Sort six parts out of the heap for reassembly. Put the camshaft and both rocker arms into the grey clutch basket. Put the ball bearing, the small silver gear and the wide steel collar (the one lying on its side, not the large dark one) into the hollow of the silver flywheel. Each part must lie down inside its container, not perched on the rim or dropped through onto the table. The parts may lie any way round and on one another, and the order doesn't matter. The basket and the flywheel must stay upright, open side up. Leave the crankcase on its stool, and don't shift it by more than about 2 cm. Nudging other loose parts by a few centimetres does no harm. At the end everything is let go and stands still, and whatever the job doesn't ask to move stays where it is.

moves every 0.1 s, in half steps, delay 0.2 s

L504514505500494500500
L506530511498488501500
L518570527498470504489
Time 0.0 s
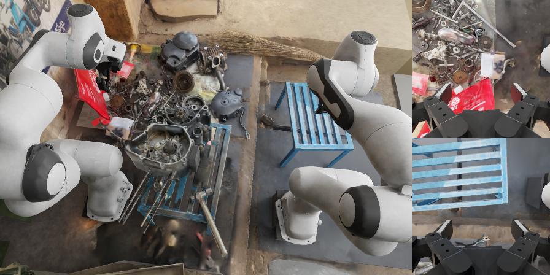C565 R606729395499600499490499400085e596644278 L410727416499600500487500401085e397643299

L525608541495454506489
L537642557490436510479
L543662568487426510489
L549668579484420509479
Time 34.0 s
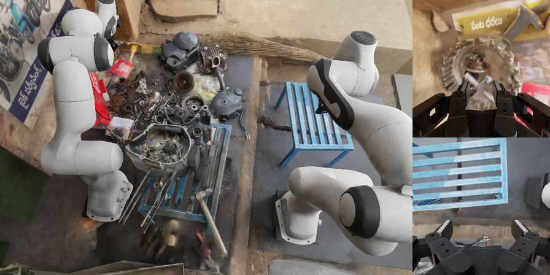C565 R606729395499600499490499400085e596644278 L371792512472596503593528476036e398677406

L502508503
L502506503
L504506502
L504504502
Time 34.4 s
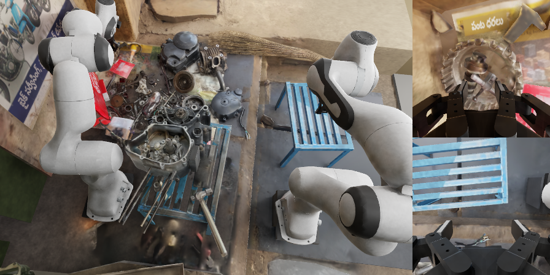C565 R606729395499600499490499400085e596644278 L371793512472596503593528476040e398677406

L504504502
L503504500
hold
hold
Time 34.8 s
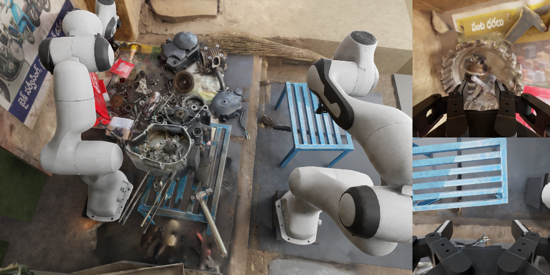C565 R606729395499600499490499400085e596644278 L371794513472596503593528477040e398678406

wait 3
L502486499
L502472499
L504444495497502500500
L504418489497504500500
L511420454490518500500
L517428422483530500500
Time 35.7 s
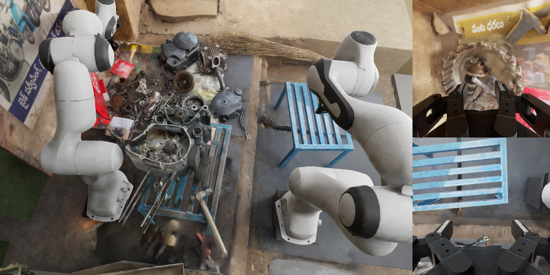C565 R606729395499600499490499400085e596644278 L371792514473596504593528478040e398677406

L524446372473550500500
L532462332468564501500
L534468305464574502493
L535468292464580505493
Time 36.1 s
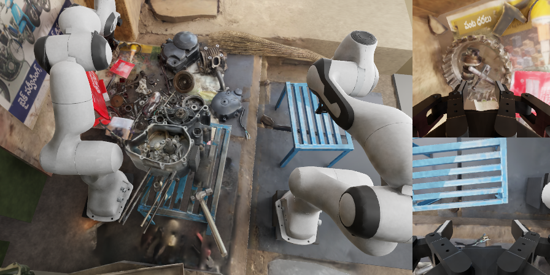C565 R606729395499600499490499400085e596644278 L374787508474597501590524463040e398671402

L535466289465582503493
L533466291467584502500
L530470306470578503500
L525472319472574503500
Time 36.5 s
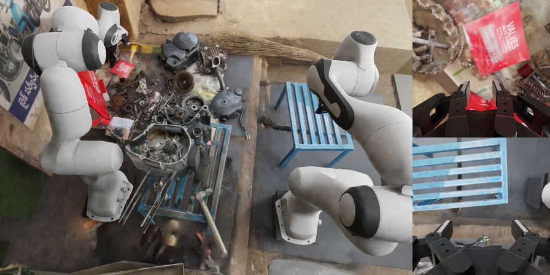C565 R606729395499600499490499400085e596644278 L380786483473596491570513430033e399658391

L516486358480558503500
L509498391487544502500
L499514428494530502500
L492526456497520502500
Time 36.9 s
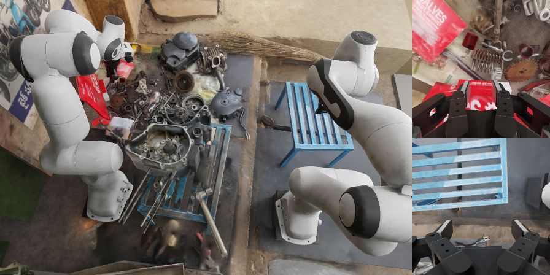C565 R606729395499600499490499400085e596644278 L385786461470595486545501411033e400650381

L491524472500516503500
L488522481501512504500
L486516485501510504500
L485508486501510504500
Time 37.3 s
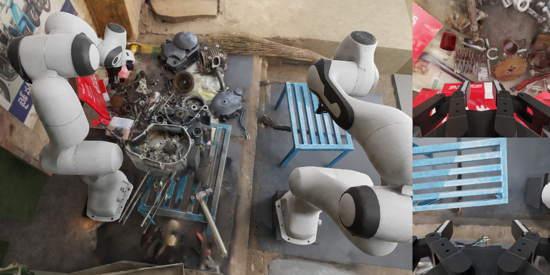C565 R606729395499600499490499400085e596644278 L387790456470594486539499408033e400649379

L486502488501508504500
L484498489501508504500
L484496489501508504500
L484496489501508504500
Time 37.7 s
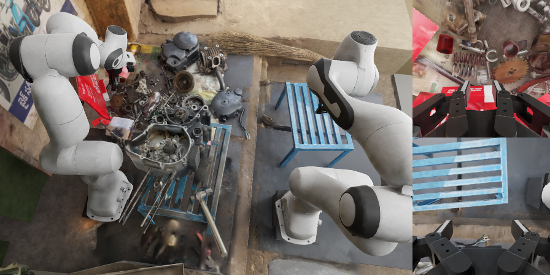C565 R606729395499600499490499400085e596644278 L387792456470594486538499408033e400649381

L489496488502506503500
L493496488
L497494490
L500492493
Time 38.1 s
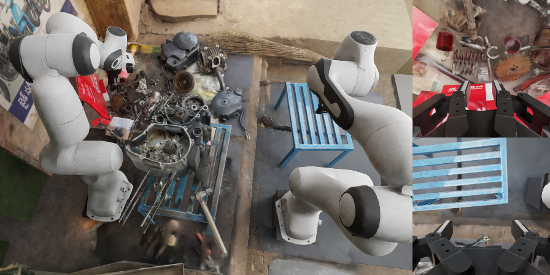C565 R606729395499600499490499400085e596644278 L385792455468594487536499407033e400649380

L500488497
L502488499
L502492499
L500496497
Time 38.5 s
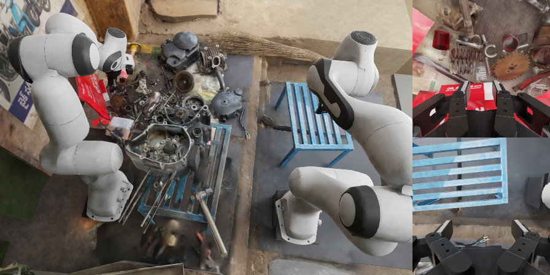C565 R606729395499600499490499400085e596644278 L385792455468594488535500406033e400649380

hold
hold
hold
hold
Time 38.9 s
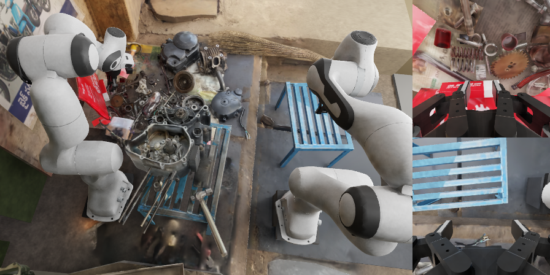C565 R606729395499600499490499400085e596644278 L385791454468594489535500406033e400648379

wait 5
L496506501498498501492
L493512500498494501492
L489516498498492501492
L485520496497490500500
L485524496497492500500
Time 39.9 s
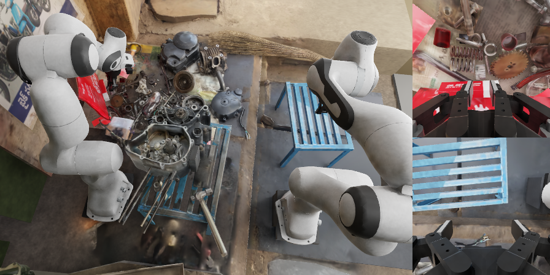C565 R606729395499600499490499400085e596644278 L385791454468594488536501407025e400648379

L488526497497494500500
L492526499
L494526502
L494526505
